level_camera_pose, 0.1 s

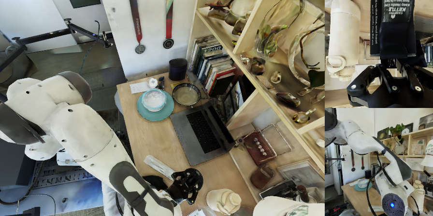R 148 758 76, 76 41 50, -55 1 83, 37. Camera 954, 0 86 50, 100 0 0
R537690269576541550445501583037

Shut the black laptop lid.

R536689269576541550445501583036
